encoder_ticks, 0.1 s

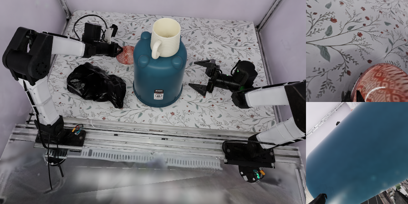R joints 22 92 24 58 -53 119, 273 -143 152, 26 96 -10, -58 7 -81, 94. L joints -14 114 63 8 23 -6, 459 211 52, 55 -55 -63, -44 -83 34, 8. Camera -155 4 768, 42 2 -91, 8 -100 2
2302,3092,2323,2708,1447,3399,94,1883,3347,2760,2137,2306,1982,8

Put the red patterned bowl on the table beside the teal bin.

2302,3092,2323,2708,1447,3399,94,1883,3336,2769,2113,2304,1986,38
